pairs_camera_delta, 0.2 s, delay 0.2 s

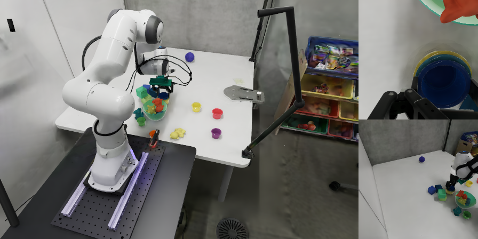R -107 -162 1461, 1 73 69, -98 -11 13, 73. Camera 940, -1 -73 -69

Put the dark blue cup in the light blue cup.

position x=+3 y=-3 z=-6 grip=+12
